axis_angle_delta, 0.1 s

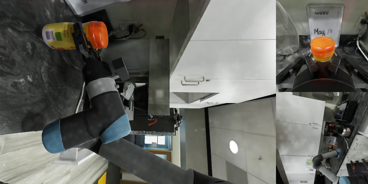R 561 387 151, 79 47 -39, 51 -86 0, 71. Camera 186 550 342, 69 -72 -9, 7 -5 100

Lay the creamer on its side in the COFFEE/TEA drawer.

position: -0.1 -0.3 0.7; rotation: 0.26 -0.97 0.01 0.6; gripper: 3.0
